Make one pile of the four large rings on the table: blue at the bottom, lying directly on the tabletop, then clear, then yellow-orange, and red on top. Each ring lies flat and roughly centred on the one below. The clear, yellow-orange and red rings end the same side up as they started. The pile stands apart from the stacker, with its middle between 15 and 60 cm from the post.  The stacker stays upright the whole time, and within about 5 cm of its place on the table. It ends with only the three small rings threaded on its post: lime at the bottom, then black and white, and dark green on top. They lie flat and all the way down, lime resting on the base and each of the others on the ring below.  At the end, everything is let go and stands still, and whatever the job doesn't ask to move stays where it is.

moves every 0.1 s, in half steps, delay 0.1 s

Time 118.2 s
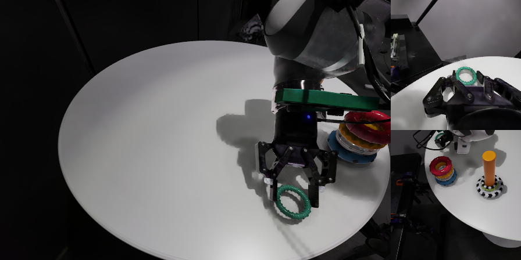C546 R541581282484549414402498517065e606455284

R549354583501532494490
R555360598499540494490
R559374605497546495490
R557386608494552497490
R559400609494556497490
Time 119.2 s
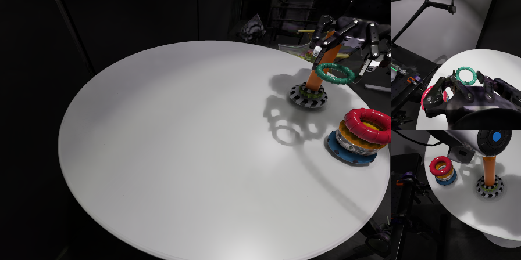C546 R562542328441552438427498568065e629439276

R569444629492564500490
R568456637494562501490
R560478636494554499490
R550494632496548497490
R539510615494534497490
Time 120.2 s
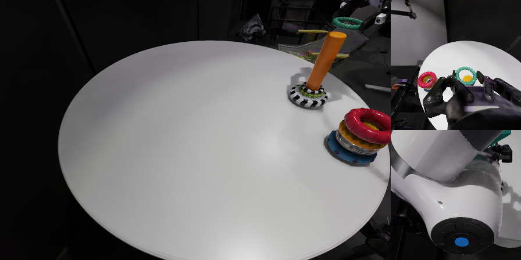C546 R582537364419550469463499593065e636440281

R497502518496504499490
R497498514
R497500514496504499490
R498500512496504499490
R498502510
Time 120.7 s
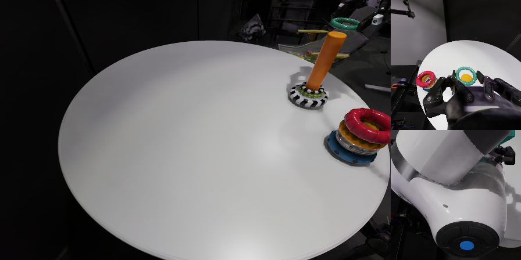C546 R582537365419550469464499593065e636441283

R499502508
R499502504
hold
hold
R497498495
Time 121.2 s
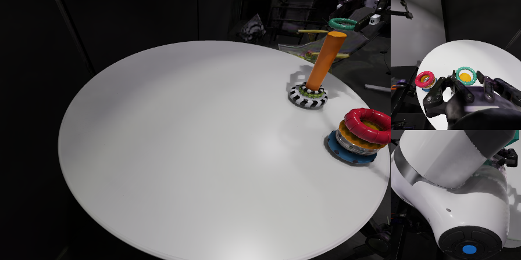C546 R582537366419550470465500594065e636442283

R497496495
R499496496
R500496498
hold
hold
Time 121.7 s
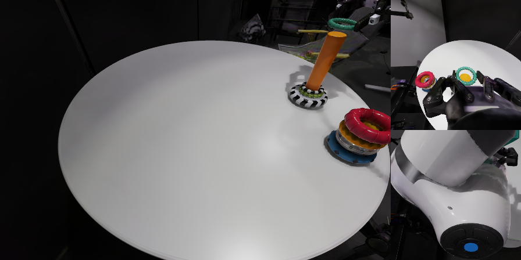C546 R582537366419550470465500594065e635442284

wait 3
R497508504
R494514509
R492526511
R492536511
R493544513
R493546515
R492558519
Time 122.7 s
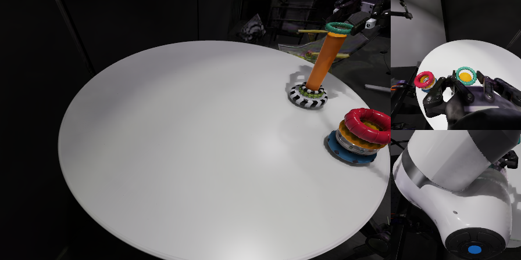C546 R581541366419549469466502594065e635444286

R490568520
R490586520506500501490
R490604522506500499490
R492614519508498500490
R493620515508498500490
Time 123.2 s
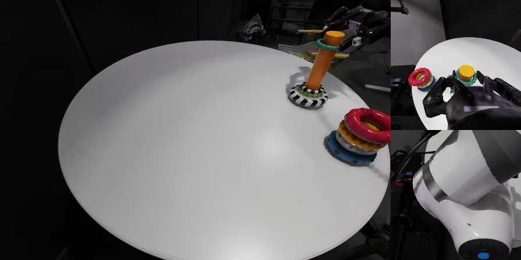C546 R580553368419549469466504594065e633449292

R496616509508498500490
R499612506508498500490
R501594504508500501490
R504578503508500501490
R506560499510500502490
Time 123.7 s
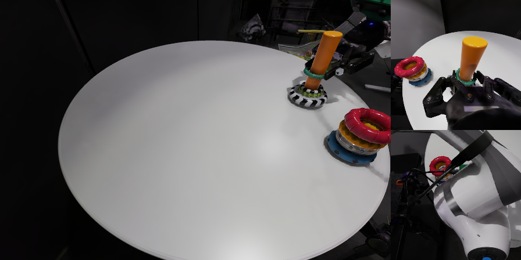C546 R580570366419549468465504594065e631457298

R509546496510500500490
R506530499510500500490
R504520501508500501490
R502514500508500501490
R502514500508500501490
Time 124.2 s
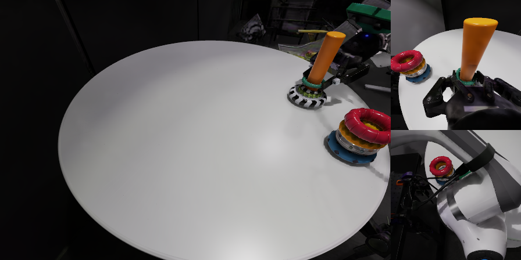C546 R581575366419549468465504594065e630459300

R502514500508500501523
R502514500508500501523
R502512500506502501523
R502508498504502501514
R502504498
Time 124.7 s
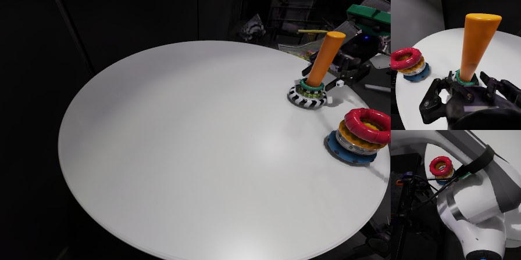C546 R581576366419550469465501594088e631459300

hold
hold
hold
hold
hold
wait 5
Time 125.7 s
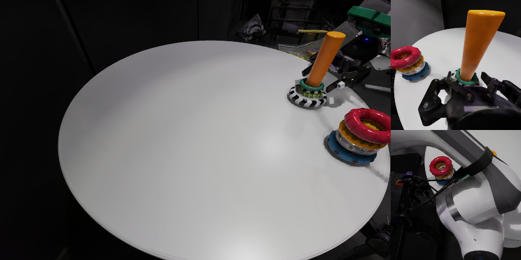C546 R581576366419550470466500594088e631459300

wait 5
R510496500
R520490500
R544474506
R565456510
R584438516
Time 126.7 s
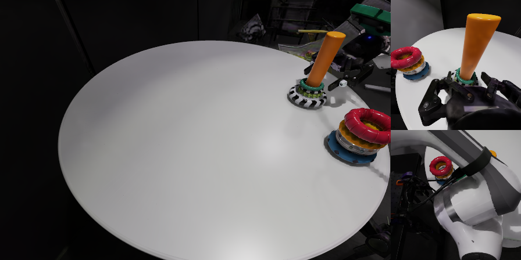C546 R585575367418551472467499594088e633457299

R592424518
R582426520496494501500
R569434521494494501500
R547454519492494499500
R530470516492494499500
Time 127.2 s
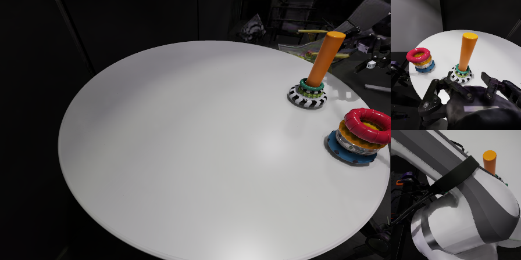C546 R599562372418550474468497595088e638454297

R517486507492494499500
R510494500492492499500
R509498498492492499500
R509498498492494499500
R509498498492494499500
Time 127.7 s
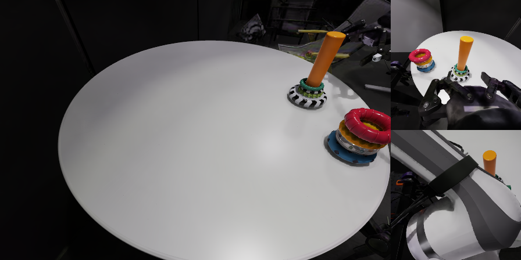C546 R599561373418551474468497595088e639454297

R509498498492494499500
R508500500492494499500
R507504503494496499500
R506506503
R504508503
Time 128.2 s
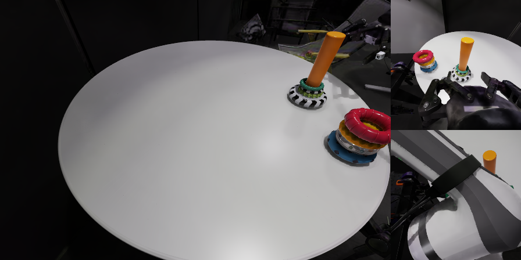C546 R601560373419550470465500594088e639455298

R500504500
hold
hold
R498494500
R500496500
R500496498
R498496498
R498496498
R498496498
R498496498
R498496498
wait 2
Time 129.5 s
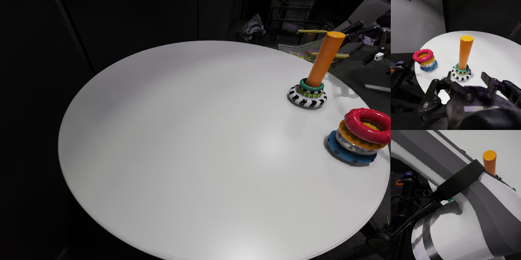C546 R601561373419550469465501594088e639456299

hold
hold
R499502496
hold
hold
hold
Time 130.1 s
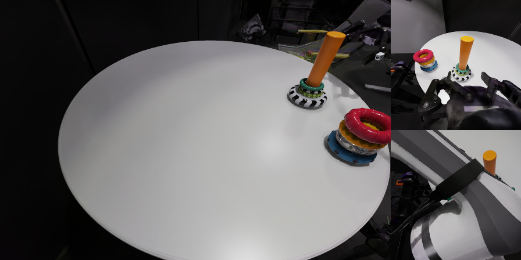C546 R601561373419550469465501594088e639456299

hold
hold
hold
hold
hold
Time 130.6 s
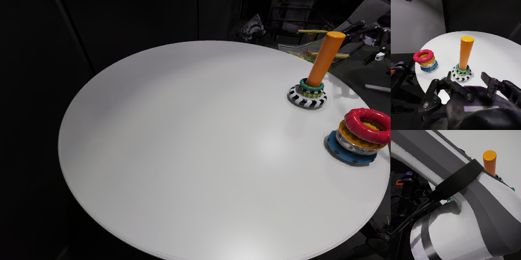C546 R601561373419550469465501594088e639456299

done
